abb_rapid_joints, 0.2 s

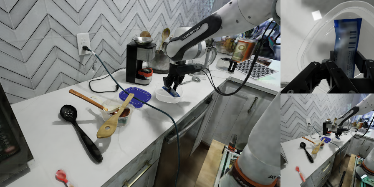R joints -17 -2 -12 -132 0 132 -4, 442 -249 51, -2 -1 -100, 44 90 -2, 40. Camera 162 513 496, 47 -71 -52, -81 -58 7
MoveAbsJ [-16.8,-1.6,-12.5,-132.4,-0.2,131.8,-3.7], vmax, fine, tool0;
g_MoveTo 40.4;

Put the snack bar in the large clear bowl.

MoveAbsJ [-16.8,0.7,-12.6,-132.4,2.3,134.7,-5.7], vmax, fine, tool0;
g_MoveTo 0.4;
